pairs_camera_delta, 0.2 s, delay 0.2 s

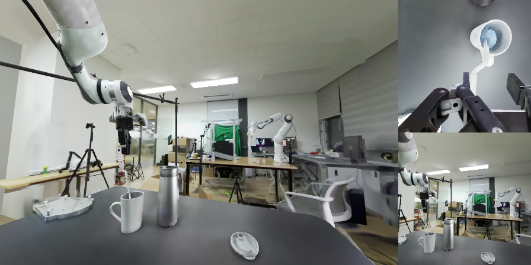R -344 94 594, 18 96 -22, 26 -26 -93, 47. Camera 343, 1 -100 8

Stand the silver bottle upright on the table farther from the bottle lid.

position x=-16 y=-44 z=+18 rotation rx=+0.2 ry=-0.1 rz=+0.2 grip=-1
